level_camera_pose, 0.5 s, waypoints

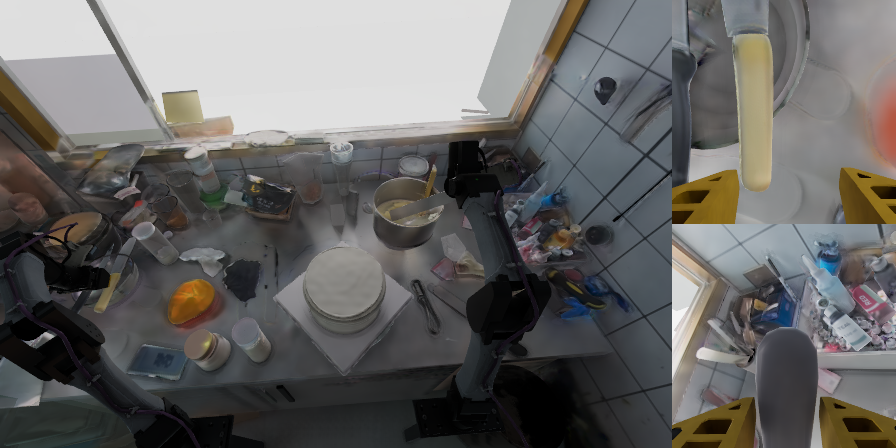R 398 527 583, 74 43 52, 25 55 -80, 28. L -714 706 392, -3 96 29, 99 -1 12, 47. Camera 880, -3 76 65, 100 3 0
R600632396574543552525555420028 L321676348497596529599499512047

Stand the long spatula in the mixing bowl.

R593642400580542544518553417000 L321676348497596529599499512048
